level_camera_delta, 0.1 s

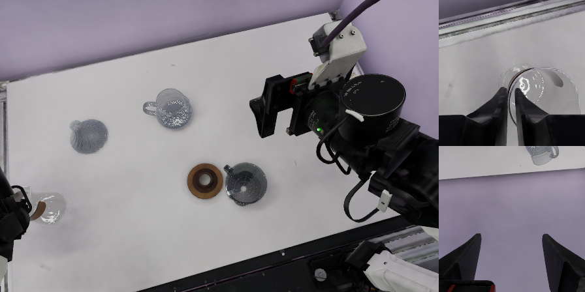R 100 422 234, -43 39 82, -90 -17 -39, 89. L -467 639 47, -73 68 6, -1 -10 99, 7. Camera 781, 0 95 32, 100 0 0

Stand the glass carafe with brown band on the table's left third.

R500500500 L486506493501489504493
